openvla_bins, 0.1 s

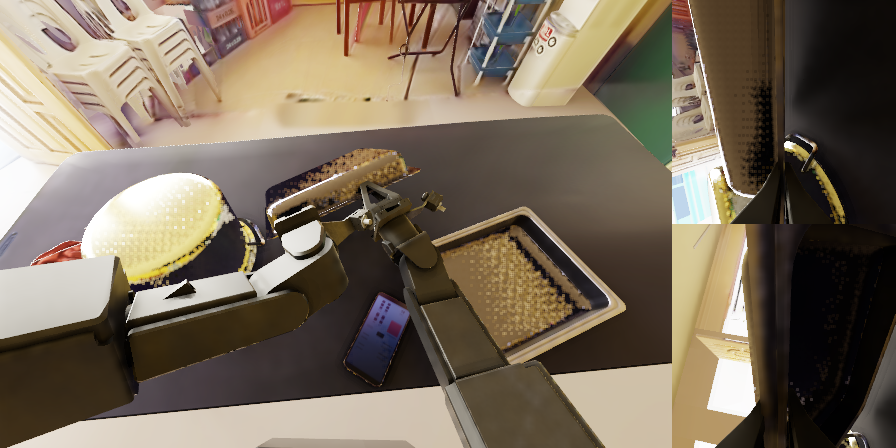R 58 -70 503, -48 -79 38, 6 40 91, 11. L -65 4 474, -25 -30 92, 34 86 38, 2. Camera 564, -3 -55 -84

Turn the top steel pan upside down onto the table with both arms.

128 130 130 127 127 130 0 127 128 129 127 127 131 0
